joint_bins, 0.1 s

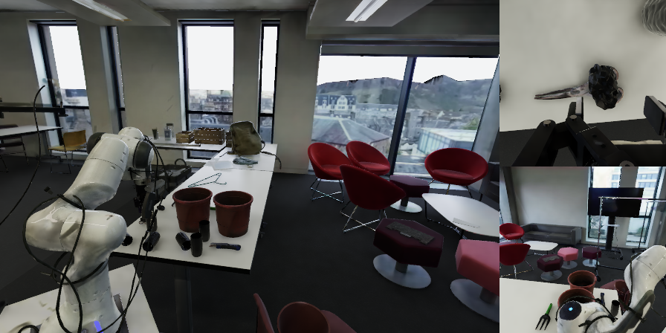R joints 51 47 19 -84 -18 130 -55, 295 659 85, 0 2 -100, -76 -64 -1, 64. Camera 38 -740 735, 56 78 -28, 82 -57 3

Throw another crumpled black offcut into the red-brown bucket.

128 130 128 130 128 128 128 188
